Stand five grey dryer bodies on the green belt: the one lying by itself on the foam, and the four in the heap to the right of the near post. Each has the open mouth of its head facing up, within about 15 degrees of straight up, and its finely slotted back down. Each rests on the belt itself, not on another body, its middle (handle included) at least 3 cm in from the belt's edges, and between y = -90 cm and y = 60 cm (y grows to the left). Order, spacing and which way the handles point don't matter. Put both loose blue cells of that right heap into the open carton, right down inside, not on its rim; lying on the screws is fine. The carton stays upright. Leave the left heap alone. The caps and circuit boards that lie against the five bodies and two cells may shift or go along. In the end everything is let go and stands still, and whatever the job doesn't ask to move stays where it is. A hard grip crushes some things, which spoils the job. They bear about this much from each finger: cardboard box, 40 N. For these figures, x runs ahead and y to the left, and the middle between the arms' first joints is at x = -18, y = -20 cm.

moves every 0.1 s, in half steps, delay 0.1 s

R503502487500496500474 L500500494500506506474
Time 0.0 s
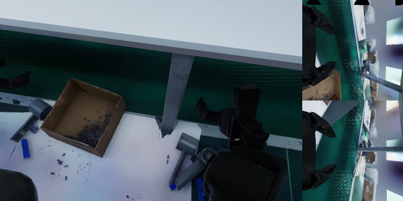C564 R552658330492558581600500510108e527651209 L389662362536557574589501455108e376656242

R503502472500492500474 L503500487499512513474
R511506451498490499478 L506502477498522523478
R514506438498486499490 L508502471498530530489e413474493
R518510418497482497500 L508502462498536536500e399462495
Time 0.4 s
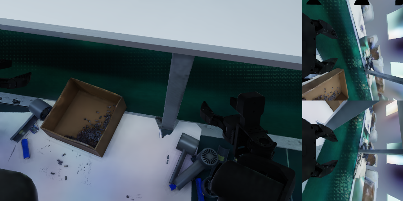C564 R552659321485558580598501518082e529650201 L390661358538563568581513443082e366653242

R521514405497478497500 L509504458497540542500
R524516393495476497500e518458393 L510506456498542544500
R529518388493478496500e517452398 L510506456497542542500
R532518385492476494500 L510506456495542543500
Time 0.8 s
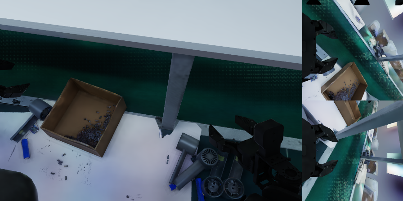C564 R555661302471560575593500536082e531643184 L391662350535575556553533422082e347643243

R529516388493474496500 L510504456497542542500
R531514389491474498500 L514504453499544542500
R532510391491474496500 L516508452499544542500
R533508395493474496500 L517508451499544542500
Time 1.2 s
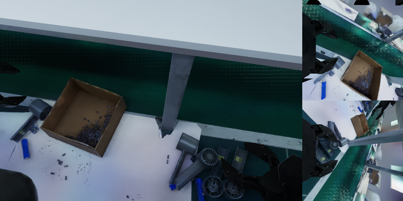C564 R559662280457564564583500555082e533634170 L393662341525585546515544411082e334630247

R530506398491474496500e528440451 L519508449499544542500
R527506411491478496500e533436453 L519508449499544542500
R522506423493480496500 L521508450499544542500
R515506444496486499500 L519506455500538535500
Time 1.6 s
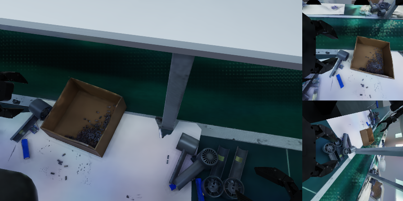C564 R563663262448567553572501569082e537624162 L397663331511591540474542413082e327618253

R513504459496490499500e523454477 L518506460500534531500
R507500479498494499500e526450476 L513504471500526523500
R505504488 L511504478500520516500
R501502496 L504500491500510508500
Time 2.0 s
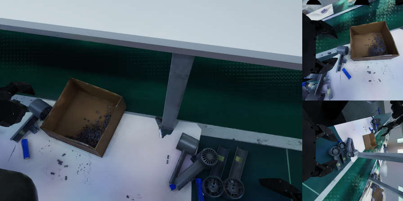C564 R565664256446569549569502572082e540618159 L399664325502592540450535421082e326614258

Re505488496 L503502495
Re505490496
hold
hold
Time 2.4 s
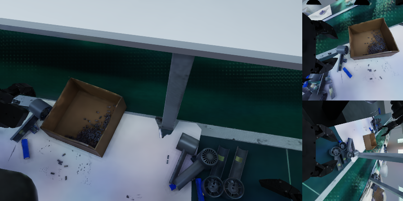C564 R565664256446569549569502572082e541617159 L399664325502592539449535421082e326613259

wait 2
R493514510505494503500 L499508504501502496500
R486528516508490506500 L498516509502506491500
R476550525510486507500e525510524 L496524509503506487500
R471562531511482509500e532512533 L499530504504506484500
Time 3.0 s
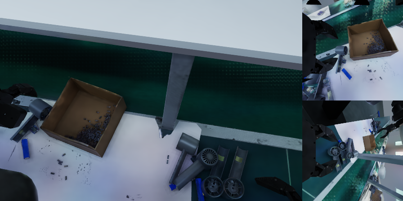C564 R563669260442564550564499577082e543619161 L400667326511591540449539424082e323609256

R472564525507486509500 L498534501504508484500
R477556521504494505500 L499536498504508484500
R485536515 L500536494503504487500
R490520509e509496504 L506534486501502487500
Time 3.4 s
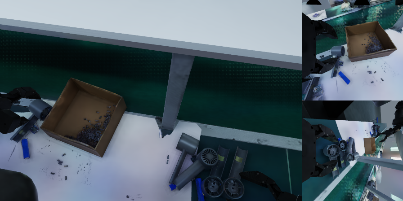C564 R558680263436561547559499581082e546622166 L402674326523588542450548428082e320604250

R495508505e510490499 L504518491500502494500
R497506497 L499506498
hold
hold
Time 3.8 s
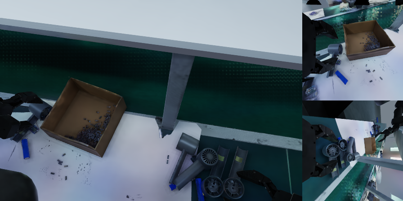C564 R558681264436560548559499581082e547621166 L402676325526587541450549428082e320606246

hold
hold
R500500500500500500460 L501508504
R500498500500500500460 L502518508
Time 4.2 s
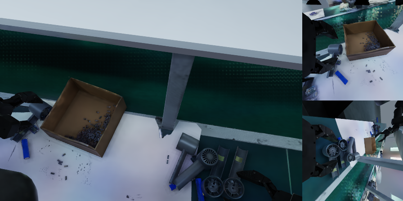C564 R558681264436560547559499581075e547621166 L402676325526587542450549429082e320606247

R500500500500500500460 L505528511
R501500502500500500460 L506534513
R504492505500500500460 L508540514
R507482509500502500460e512484497 L511540518499500498500
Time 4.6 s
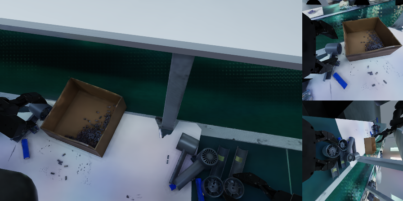C564 R558681264436560547559500581060e548621167 L403683328526587542450549429082e322608250

R520474528500506500490e520484505 L511534511
R533474543500510500490 L507526510
R549472569501516502490 L505516505
R562472586499518504490 L503510503
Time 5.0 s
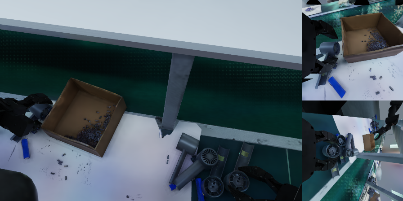C564 R564676272439560552565501576060e552620170 L405689330527587542451549428082e324614251

R571478598499522504490 L502504501
R575486606499524504490
R573490610501526504490
R567490614501528502490
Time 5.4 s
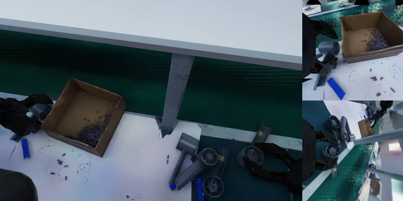C564 R580674293448559561578504563060e560621183 L405689330527587542451549428082e324615251

R558494617500530500490
R553496620499532498490e516520579
R547500622499534498490e506526581
R542498627501534498490
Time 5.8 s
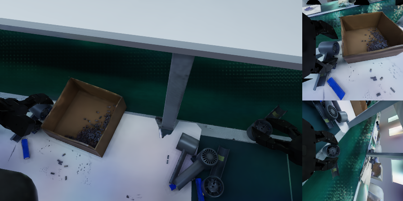C564 R592675316465561571591504541060e564624198 L405689330527587541451549428082e325615251

R537502625501534498490
R537504623501534496490
R527508604501528498490
R519512588502522499490
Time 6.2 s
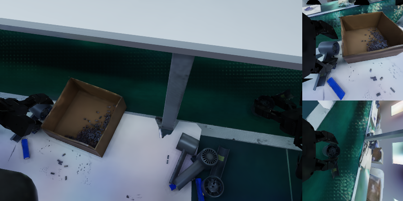C564 R601678339486562577598500518060e564628214 L405689330527587541451549428082e325615251

R512518559500514500490
R505516538501508502490
R503512518
R496510509
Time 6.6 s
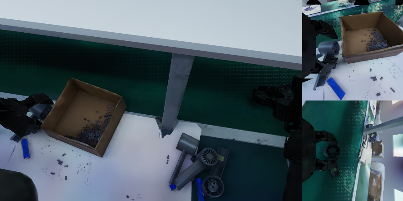C564 R603681347492562578599501510060e562629223 L405689330527587541451549428082e325615251

R497504505
R497500503
hold
hold
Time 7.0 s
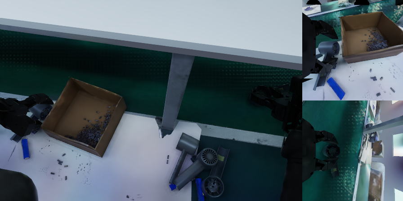C564 R603682347492562578599501510060e561630224 L405689330527587541451549428082e325615251

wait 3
R499498502502500499523 L500500500500500500460
R501498502500500500523 L500500500500500500460
R500500500500500500520 L500500500500500500460
R502500499500500500509 L500500500500500500460
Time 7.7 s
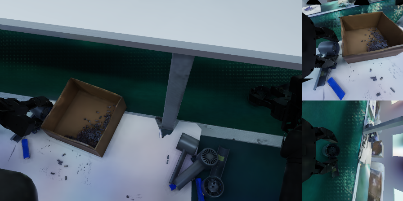C564 R603682347492562578599501510080e561630224 L405689330527587541451549428060e325615251

R503490495 L500490506499498498460
R501482489 L499478513501496496460
R498468480 L501462541504488486490
R496464472 L501454564506482477490
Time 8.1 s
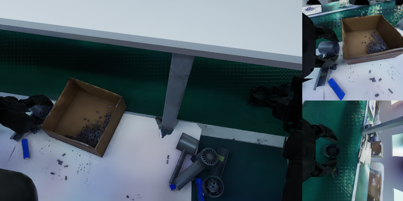C564 R602679346491562578599501510082e562629220 L406685333530586542456552427060e325616251

R490460457499496498500 L498452596509474466490
R480462443499492498500 L498448617511470457490
R465472427498488499500 L495450630510466456490
R453484415496486499500 L495450637512462453490
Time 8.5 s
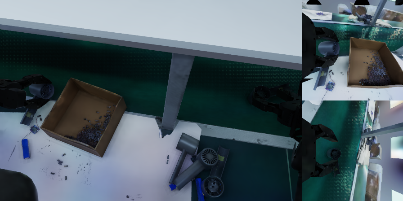C564 R597670335487562578599501516082e563628209 L407676354543572554488564424060e330624251

R443494408496484499500 L497450636511462451490
R437500403496484499500 L496450634511464451490
R434504400496484499500 L500456625509466452490
R434502400498482499500 L505466615505466451490
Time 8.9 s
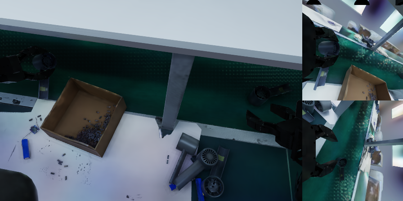C564 R585669317479564574596500527082e559627192 L408667380549551571531566431060e344637256

R436502399498482499500e455498413 L517484597500468448490
R436504399496484499500e452494418 L525498582496472447490
R436502404498484499500 L534516561491476446490
R437504403498482499500 L537524552491478444490
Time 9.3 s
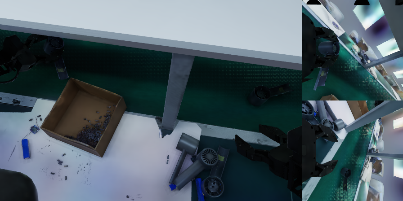C564 R571668298470565570592500540082e550625175 L414666397550534580566545439060e361646263

R437508401496482499500 L540532545489480445490
R437508401498482499500 L538536545487480446490
R436506404498482499500 L529538537489482455490
R437508403496484499500 L523542531492486463490
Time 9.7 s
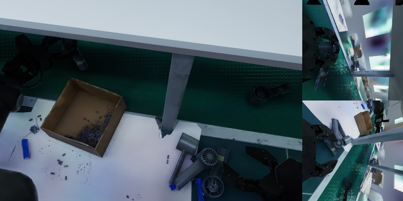C564 R558669278461566564585499553082e540620160 L423673405550521584584512447060e377649268

R448506417498486499500 L512540521493490477490
R455506430498488499500e449472460 L506536513496494487490e509488524
R467504449498492499500 L498522509498496494490e491488519
R475502463498494501500 L497522503
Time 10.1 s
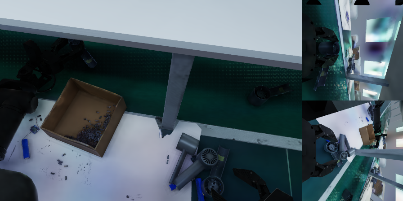C564 R548670265456567560580499560082e531614152 L425681408548518586587499451060e383648272

R488500480 L498506501
R498500492 L496500501
L496500501
L496500501
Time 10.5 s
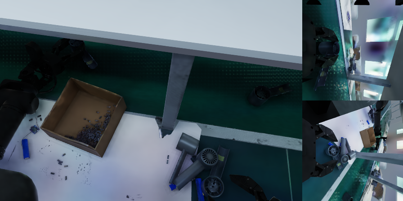C564 R547670262455567559579500561082e529613150 L426681408549518586587500451060e382648273

L496500501
L496500501
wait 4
R497510503 L500498500502500499523
R493522506 L500498500500500500523
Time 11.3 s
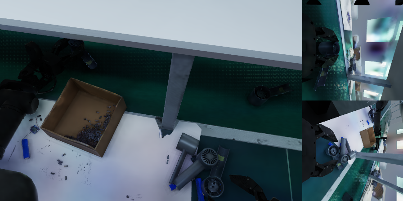C564 R546670262455567559579499562082e529613150 L425681408548518586587500451061e382648273

R491536511499500498500 L500500500499500498521
R490542515 L500500500500500500510
R488540516e517502508 L496490495e477500494
R489536513e519500507 L498474492e467502486
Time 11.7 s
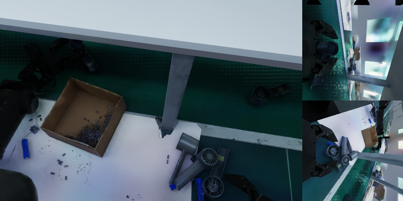C564 R545677265456568559579498561082e529615151 L425680408548518586588499452082e380648271

R491528507 L491456476
R495518504 L487444460
R499508504 L474436453
R501504502 L473436447
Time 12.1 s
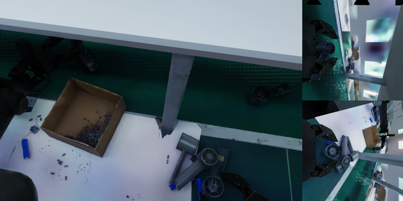C564 R543681265455568558579499562082e531615152 L421670402548518586587500451082e372649264

R501504502 L474452451
R501504502 L478466458
Re510492499 L488488479
Re510492499 L496496493
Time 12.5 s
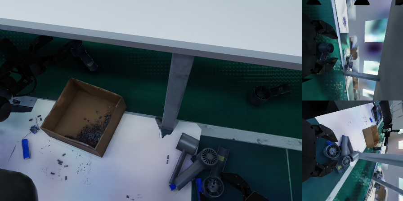C564 R544681266456568559579498561082e531615152 L417662394548518586587500451082e365650256

hold
hold
hold
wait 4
R500498500502500499460
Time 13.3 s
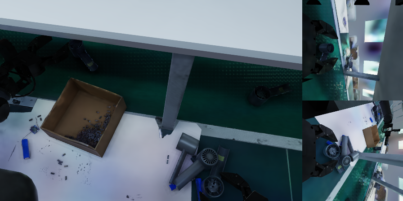C564 R543681266455568558579499562082e532614152 L417662394548518586587500451082e365650255

R500498500502500499460
R502502499500500500460
R502502499500500500460
R507492502500502500460
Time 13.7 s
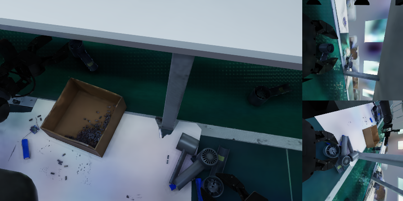C564 R543681266455567559579498562060e532614152 L417662394548518586587500451082e365650255

R512482505498502501460
R533472522498508499490
R550466538499512498490
R578466557501518498490
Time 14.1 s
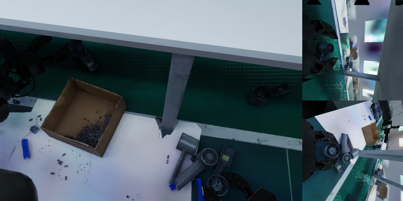C564 R549678269458569559582501557060e536615155 L417662394548518586587500451082e365650255

R598470568499524498490
R611476577498528499490
R613478584499528498490
R610482594501532498490
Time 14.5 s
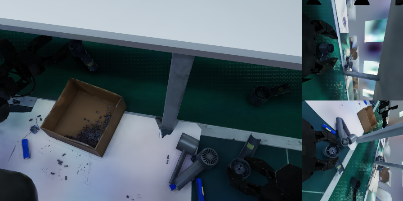C564 R571675282471571564592502539060e545621165 L417662394548518586587500451082e365650255

R601486600502536499490
R585494609504540499490
R580496615506542498490
R571500619508542500490
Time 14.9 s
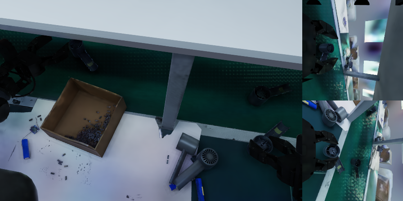C564 R591676302493571570600501509060e553629183 L417662394548518586587500451082e365650255

R572500621508544498490e497558628
R555506607508536500490
R542508596508530500490
R531516564504520501490
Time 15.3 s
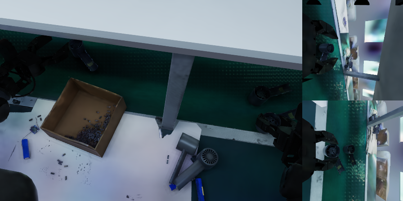C564 R605679321515569571598499480060e552638203 L417662394548518586587500451082e365650255

R514516544504512501490
R510512522502506499490
R499508511
R500500506
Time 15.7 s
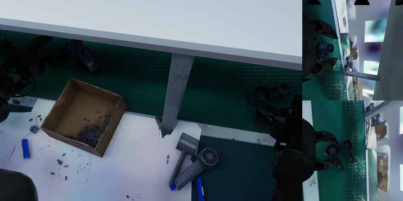C564 R607682327518568571597500475060e551640210 L417662394548518586587500451082e365650255

hold
hold
hold
R499500502502500499523
R500500500502500499523
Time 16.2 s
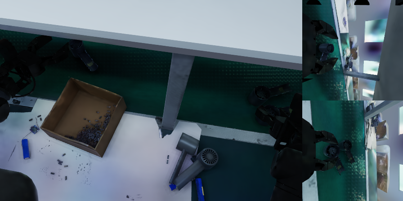C564 R607682327518568571597500476061e551640210 L417662394548518586587500451082e365650255

R500500500500500500520
R500498500500500500509
R498484494
R499472490
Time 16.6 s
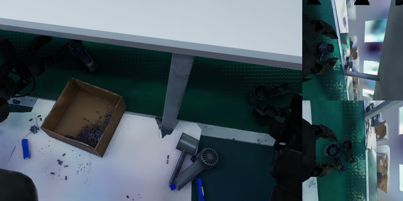C564 R606682326518568571597500476082e551640209 L417662394548518586587500451082e365650255

R488456479504496501500
R476446467506492500500
R453446453511482501500
R432450442517472501500
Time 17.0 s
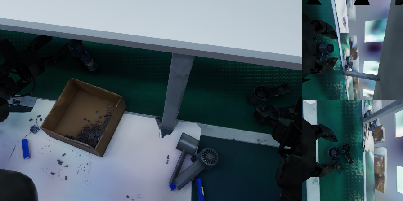C564 R600672321511564576599502484082e549639201 L417662394548518586587500451082e365650255

R412466429521464502500
R397480423523458502500
R393496416522458504500
R393502416523458508500
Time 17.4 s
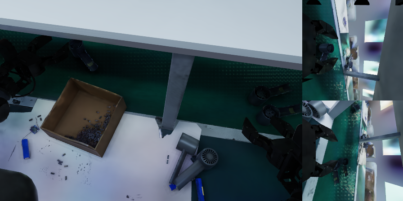C564 R578665308485549586599505515082e541637181 L417662394548518586587500451082e365650255

R391512416522458511500
R395522415520460513500
R404524425516466514500
R416524436515472515500
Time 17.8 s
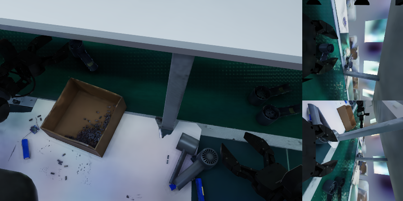C564 R556666292455532583589507545082e532635169 L417662394548518586587500451082e365650255

R435518454511478511500
R455516467507484509500
R479506483503492503500e506490490
R495504495e508490492
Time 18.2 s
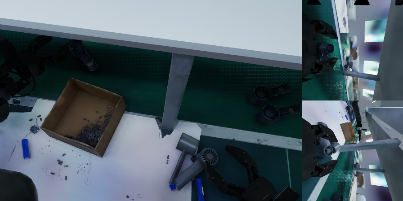C564 R546668286444524579582509556082e528635167 L417662394548518586587500451082e365650255

hold
hold
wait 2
R497516503
R494532508
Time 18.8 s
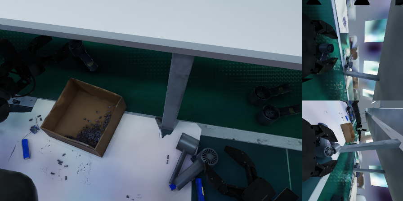C564 R546670285443525579582509556082e528635168 L417662394548518586587500451082e365650255

R489544513
R488550518
R492540515e510506514
R494524510e516498504
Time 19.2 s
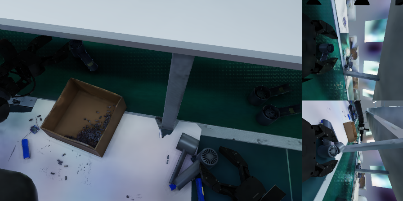C564 R544679288444524579582509556082e528637170 L417662394548518586587500451082e365650255

R495512504
R498504501
hold
hold
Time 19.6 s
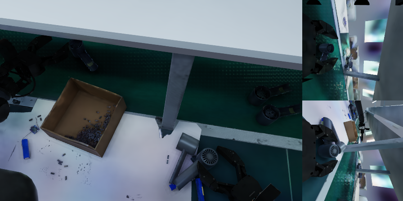C564 R543680288443524579582509556082e530637171 L417662394548518586587500451082e365650255

R500498500502502499460
R500498500502502499460
R500500500500500500460
R500500500500500500460e513492496
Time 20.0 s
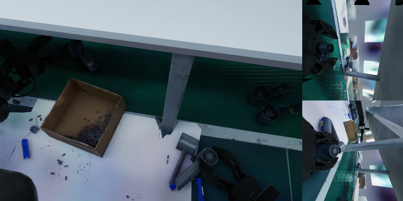C564 R543680288444524579582509556058e530636171 L417662394548518586587500451082e365650255

R502492499499498496460e518486491
R501484496498496494460
R508472498500490485490
R513468496500484477490
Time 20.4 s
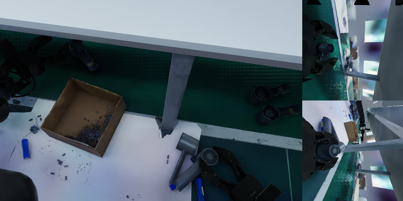C564 R544678288442528577581506559058e534633170 L417662394548518586587500451082e365650255

R521466492498476465490
R524470489496470457490
R528472490497466453490
R528474490497464451490
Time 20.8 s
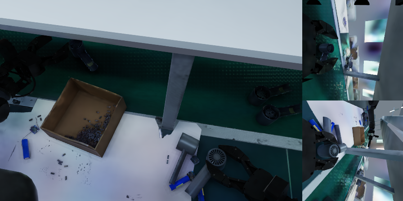C564 R548673285438547563566487574058e544627170 L417662394548518586587500451082e365650255

R529478492497466451490
R527482492497468451490
R524494497492472450490
R521500502488474449490
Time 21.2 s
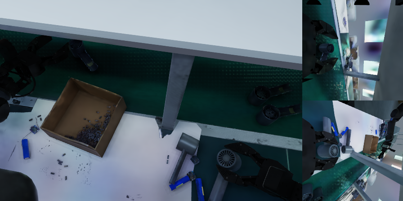C564 R555671283447571547540472587058e555619173 L417662394548518586587500451082e365650255

R519512507485478448490
R517520510483482447490
R512526513483484447490
R506528515481484447490
